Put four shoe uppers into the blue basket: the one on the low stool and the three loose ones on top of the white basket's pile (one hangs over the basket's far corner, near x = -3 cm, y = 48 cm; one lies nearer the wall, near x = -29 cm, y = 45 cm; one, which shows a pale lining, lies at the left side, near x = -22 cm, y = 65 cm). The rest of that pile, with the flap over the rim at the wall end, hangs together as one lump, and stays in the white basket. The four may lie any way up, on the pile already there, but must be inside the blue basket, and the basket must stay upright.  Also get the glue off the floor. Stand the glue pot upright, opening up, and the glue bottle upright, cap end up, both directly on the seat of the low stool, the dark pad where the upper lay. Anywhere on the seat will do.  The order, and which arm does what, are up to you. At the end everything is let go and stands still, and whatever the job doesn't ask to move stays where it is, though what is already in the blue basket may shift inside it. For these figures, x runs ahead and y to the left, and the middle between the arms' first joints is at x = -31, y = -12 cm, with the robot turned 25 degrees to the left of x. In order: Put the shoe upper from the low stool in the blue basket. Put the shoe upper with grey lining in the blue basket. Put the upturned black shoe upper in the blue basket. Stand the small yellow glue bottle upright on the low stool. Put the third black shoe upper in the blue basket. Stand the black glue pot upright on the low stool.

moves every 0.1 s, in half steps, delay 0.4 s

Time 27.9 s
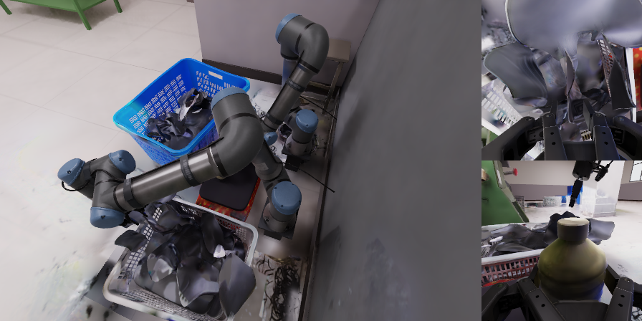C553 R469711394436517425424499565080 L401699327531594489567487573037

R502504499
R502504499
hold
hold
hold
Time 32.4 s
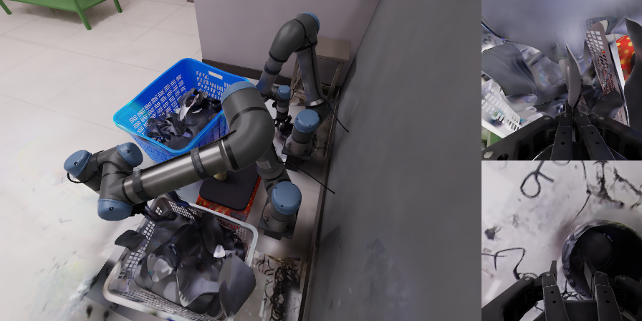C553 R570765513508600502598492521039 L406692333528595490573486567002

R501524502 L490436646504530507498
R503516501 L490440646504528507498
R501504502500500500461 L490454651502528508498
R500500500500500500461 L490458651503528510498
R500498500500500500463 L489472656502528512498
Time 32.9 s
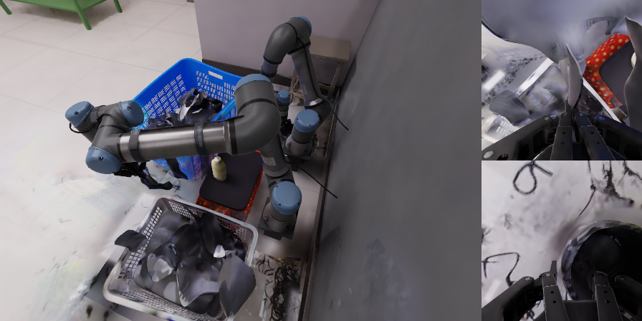C553 R571773513508600502598492521039 L403673364522597491587485547002

R500500500500500500480 L490480658503528514498
R500500500500500500492 L489498661505528518498
R500500500500500500492 L491506660506530520498
R500480500500500500492 L494524658508532523498
R500460500 L498536656510534522498
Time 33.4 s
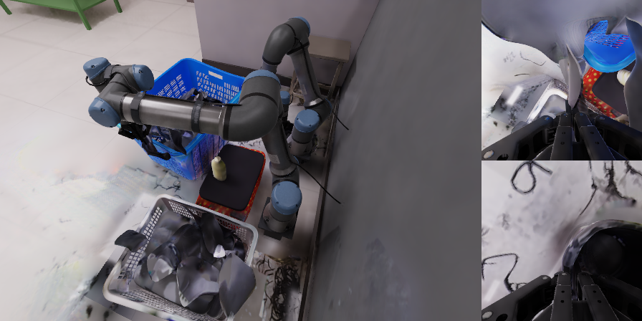C553 R571774513508600502598492521007 L400662398511599490596492526002

R500434500 L510570636509536520498
R500424500 L517596620507538517498
R500426500 L526632577502534512498
R500438500 L523646547499530510498
R500466500 L518664513496518509498
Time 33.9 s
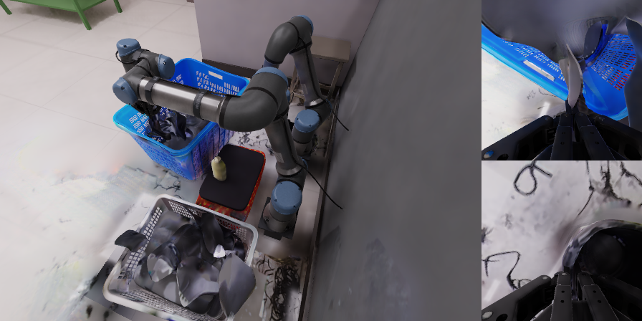C553 R571770513508600502598492521007 L399665434492600495600509502002

R498486501 L510664506494512510498
L502656499494502510498
L496646502496500509498
L496620502498498505498
L500600500
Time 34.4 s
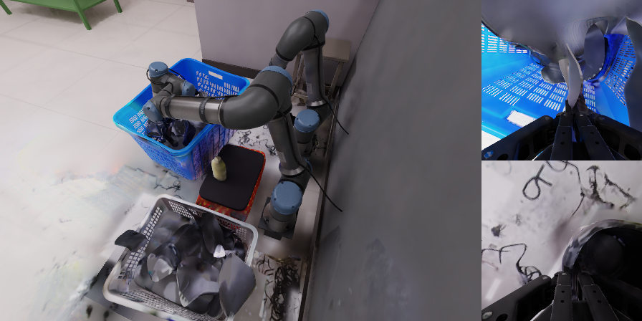C553 R571757513508600502597492521007 L403694448481598499596519480002

L502572499
L504562498
L502538499500500500534
L504524498500500500534
L502510499500500500534
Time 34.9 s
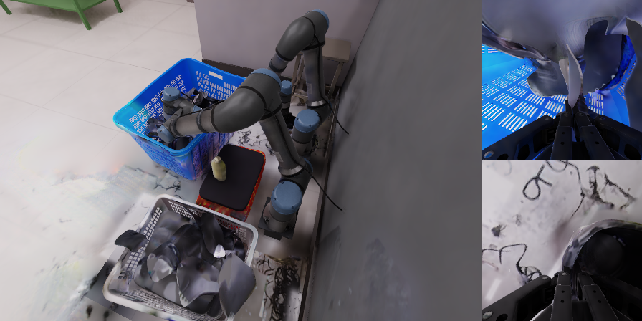C553 R571757513508600502598492521007 L403723448475597498595524479002

L504508498499500498523
L502506499499500498511
L502506499
L502506499
L502504499
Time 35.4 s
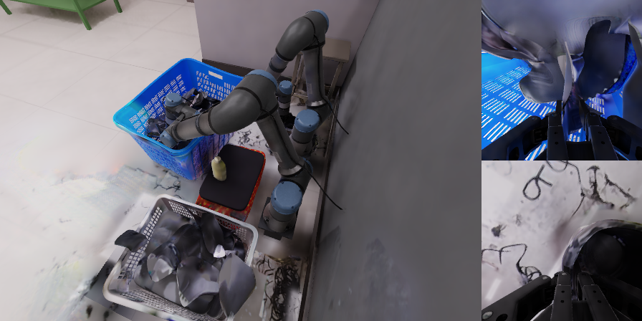C553 R571757513508600502598492521007 L403727448475597498595524479031

hold
hold
hold
R485488490 L504480500
R470478478500502500493 L510458501
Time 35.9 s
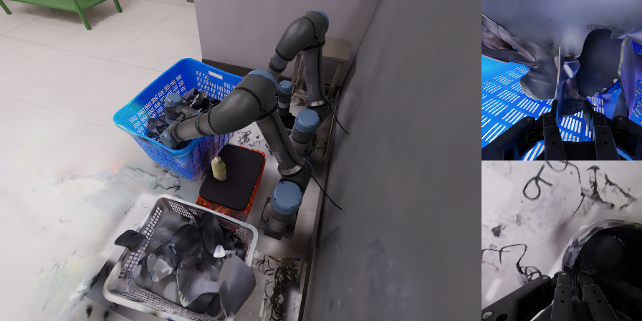C553 R571757513508600502598492521007 L403728448475597498595524479036

R443454453500506500492 L516410500
R429442440499508498492 L521378498
R416432429500508500493 L513358473501494497500
R416432429500508500492 L501358452502490495500
R414432426500508500492 L486370419504484491540
R416432425500508500492 L482382403504482491540
R416434425500508500492 L476402384504478491540
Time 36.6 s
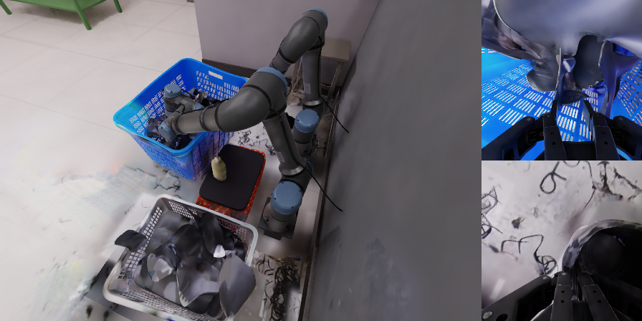C553 R560749505509600502598491517007 L406713447476597497595523479036

R418434424500510500493 L472412376503476489539
R417436422500510500492 L468426369503476489527
R418436419500510500493 L466430366503474489514
R419438417500510500493 L467438363504474491500
R420440416500510500493 L466440361504474491500
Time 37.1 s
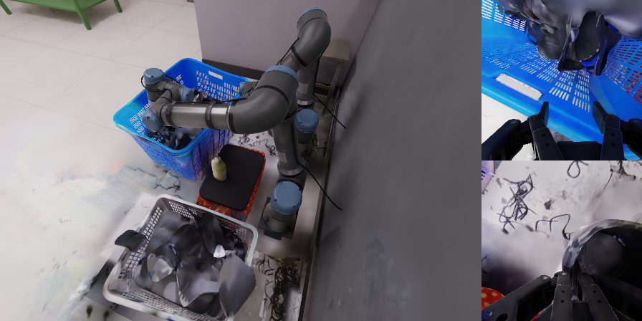C553 R539732487509600501599491510007 L403685425485599496599515495073

R420446411500510500493 L466444361504474491500
R420450411500510500493 L466446361504474491500
R420456407500512500493 L469450362505474493500
R420460407500512500493 L469454367505476493500
R420468402500512500493 L476464397503482494500
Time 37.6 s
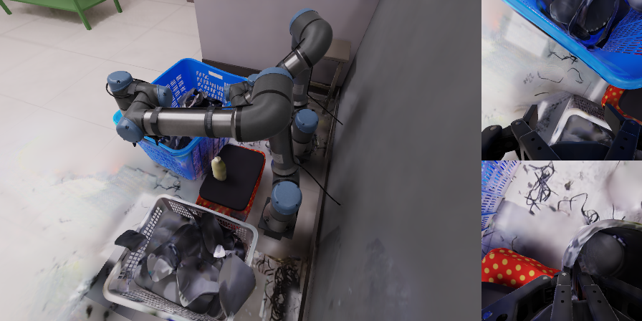C553 R520719468509600500600491502007 L395672394494600497599506515087

R420474402500512500493 L482474425503486496500
R421482400500514500493 L493488465502494499500
R421488400500514500493 L496494484
R429510406500512500493
R438528418500510500493
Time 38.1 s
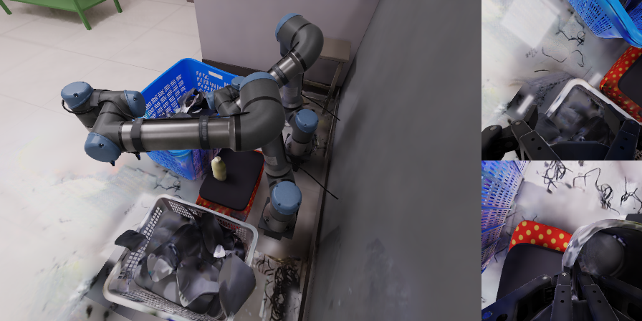C553 R502710446508600499599492493007 L389663368500600500595500532087

R462546450500506500493
R480550476
R499544498
R504536503
R504520503
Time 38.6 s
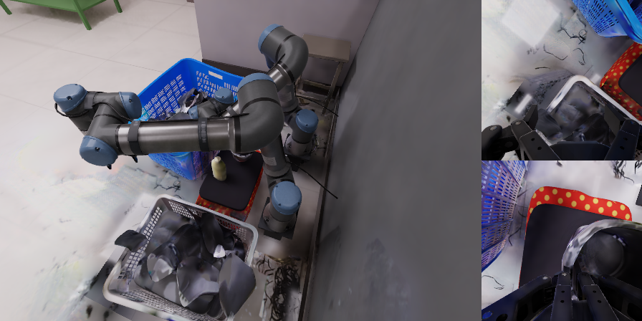C553 R487712428508600499598492484007 L389662366500600500594500533087

R501510502
R501502502501500497532
R501502502501500497532
R501502502500500500532
R500502500500500500519
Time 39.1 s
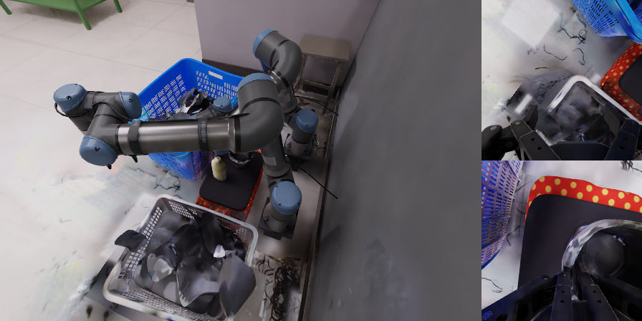C553 R486720426508600499598492484007 L389662366500600500594500533087

R500500500500500500505
hold
hold
hold
R498484501
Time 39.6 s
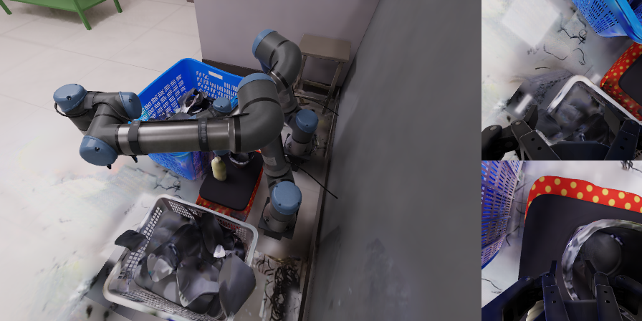C553 R486721426509600499598491484039 L389662366500600500594500533087

R496468502
R492432502
R491408500
R492390502
R496392502
R498414501500500500540
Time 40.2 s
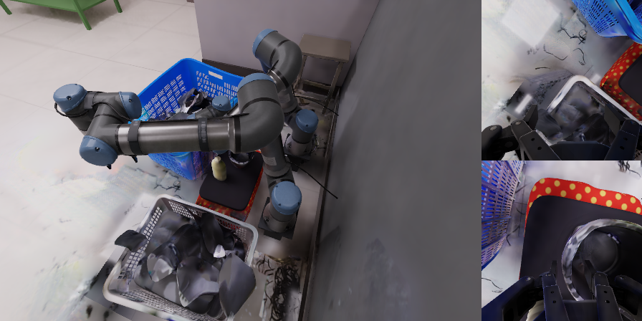C553 R486716426509600499598491484039 L389662366500600500594500533087

R499436498500500500540
R499470498500500500540
R500486500498500501533
R500498500498500501519
R500498500500500500506
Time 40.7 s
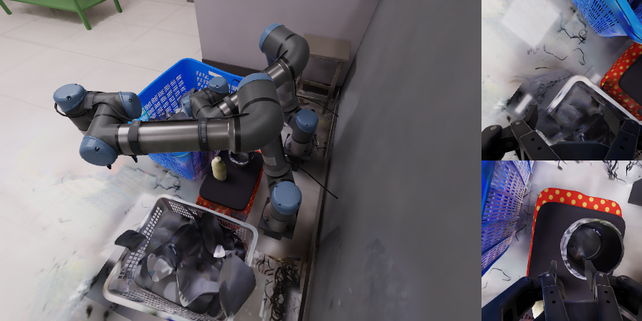C553 R485695427509600499598491484054 L389662366500600500594500533087

hold
hold
hold
hold
hold
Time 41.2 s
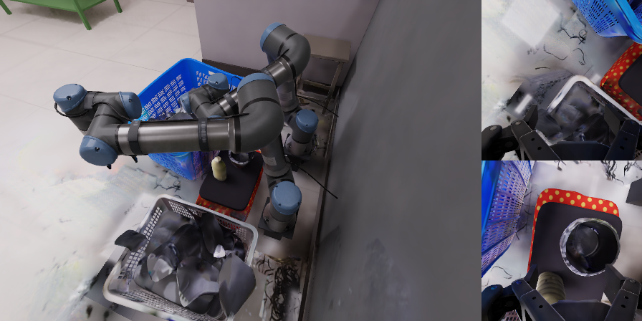C553 R485693426509600499598491484087 L389662366500600500594500533087

hold
hold
hold
hold
hold
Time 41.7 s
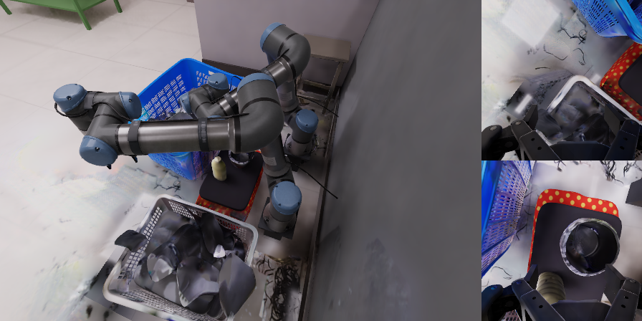C553 R485693426509600499598491484087 L389662366500600500594500533087

hold
hold
hold
hold
hold
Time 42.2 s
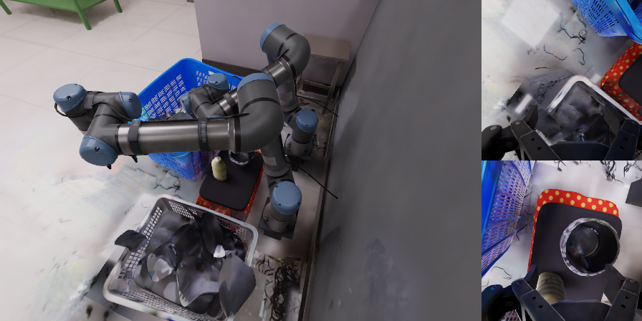C553 R485693426509600499598491484087 L389662366500600500594500533087

done
